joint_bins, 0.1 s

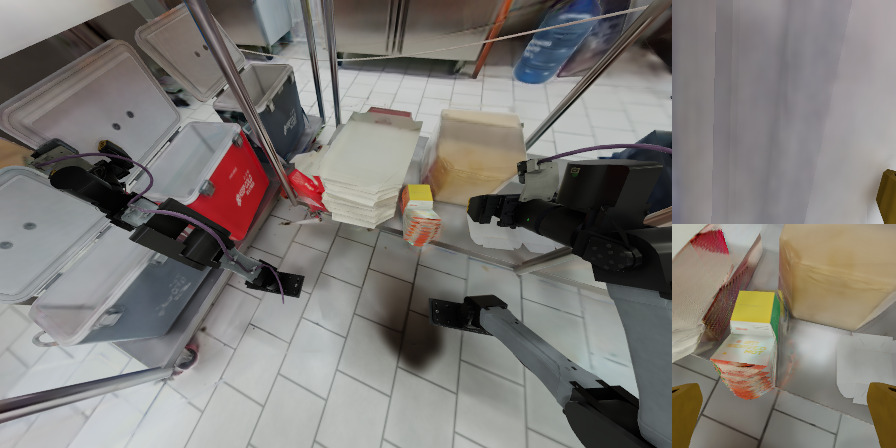R joints 14 50 73 -64 4 3, 229 -281 316, 75 13 -65, 17 -99 0, 92. L joints 77 87 68 36 25 -11, 178 772 423, 61 75 26, 76 -64 6, 93. Camera -84 9 716, 45 17 -88, 18 -98 -10

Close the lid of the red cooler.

128 128 128 128 128 128 253 128 127 128 129 127 128 255
